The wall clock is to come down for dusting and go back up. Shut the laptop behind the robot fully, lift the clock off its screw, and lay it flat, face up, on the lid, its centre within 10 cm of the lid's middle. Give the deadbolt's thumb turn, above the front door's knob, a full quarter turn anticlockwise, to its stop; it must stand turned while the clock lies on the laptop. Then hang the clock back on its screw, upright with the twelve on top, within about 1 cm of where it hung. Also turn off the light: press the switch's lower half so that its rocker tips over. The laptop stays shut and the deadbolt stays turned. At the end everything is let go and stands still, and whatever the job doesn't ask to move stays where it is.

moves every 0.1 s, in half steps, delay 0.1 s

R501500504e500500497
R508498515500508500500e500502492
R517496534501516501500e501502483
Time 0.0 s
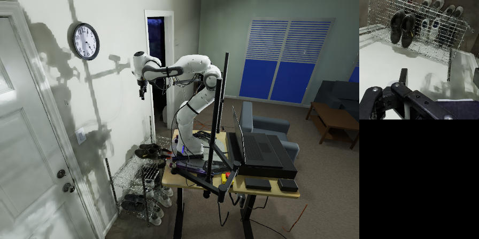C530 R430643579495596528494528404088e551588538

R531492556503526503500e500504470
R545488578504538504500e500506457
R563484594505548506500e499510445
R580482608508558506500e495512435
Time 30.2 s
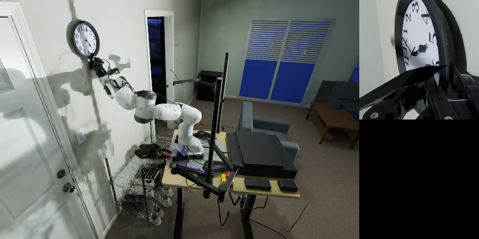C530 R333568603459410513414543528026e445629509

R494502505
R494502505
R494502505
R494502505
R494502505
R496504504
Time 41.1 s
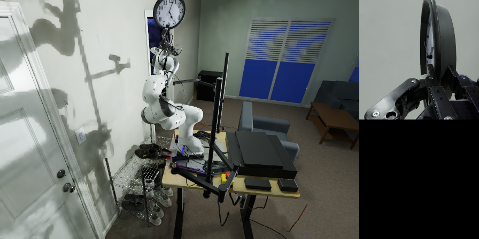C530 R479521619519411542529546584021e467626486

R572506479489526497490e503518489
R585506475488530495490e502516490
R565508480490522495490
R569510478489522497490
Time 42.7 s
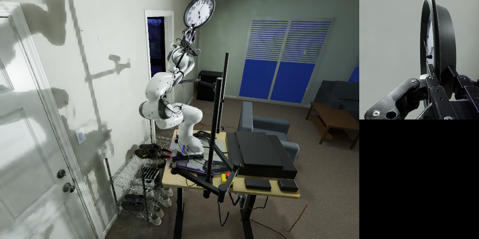C530 R525520610544419538556558559021e464624490

R564524478486518502490
R577526475484522503490
R556522482487516501490
R560524484487516501490
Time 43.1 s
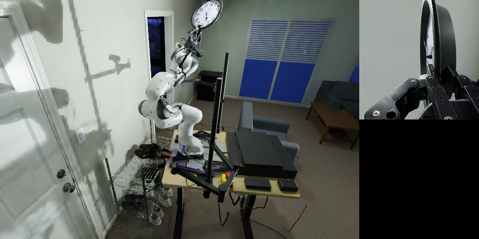C530 R536521606550421536559561552021e462624491

R565526485486518502490
R578530482486520505490
R560526489486516505490
R562528488486516505490
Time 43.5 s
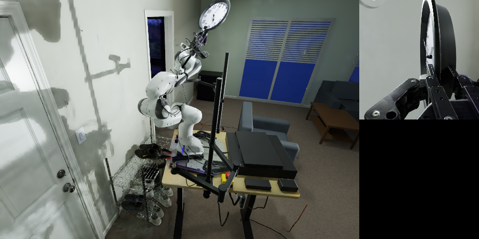C530 R548523602556424532562565545021e460623494

R564530488486516505490
R576534483484518506490
R557530489486512505490
R560532489486512505490
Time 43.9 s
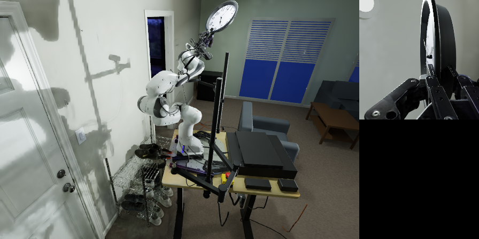C530 R559526598562427529563568538021e459621496

R562536488484514506490
R573540486485516508490
R554534492487512506490
R557538492487512506490
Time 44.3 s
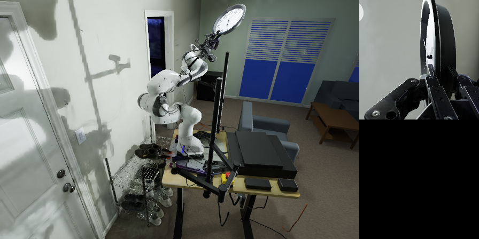C530 R568529594567430526562571532021e459619498

R559540491485514508490
R569546484485516508490
R551538492487510506490
R551542492487510506490
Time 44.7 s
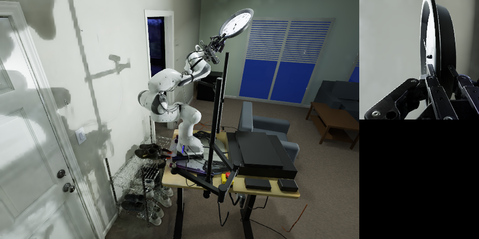C530 R578534591572434522561575525021e458617501

R554546492488512508490
R563554489487514509490
R546544494488510508490
R547546493490510507490
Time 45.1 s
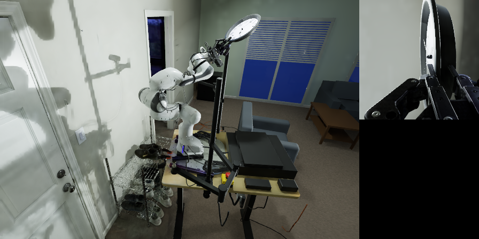C530 R588539588577439518558579520021e458614504

R551550492491512508490
R559558488490514509490
R543548494490510507490
R546552494491510508490
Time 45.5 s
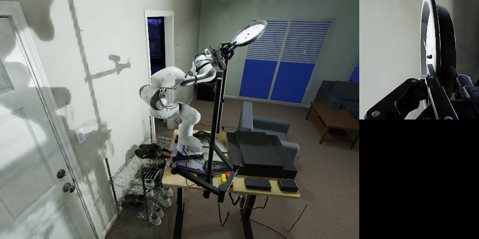C530 R597546584582444514554583514021e458611507

R546554494491510508490
R553564490491512511490
R539552495491508508490
R539556495492508509490
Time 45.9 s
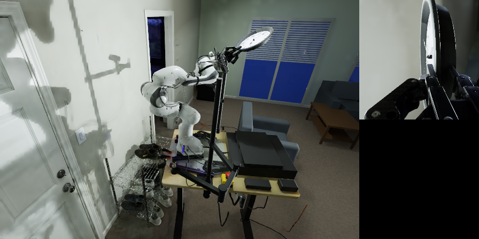C530 R605553581585449510550586510021e459607510

R539560495494510511490e505482520
R546568491492512512490e506478524
R533556498494508511490
R534560496494508511490
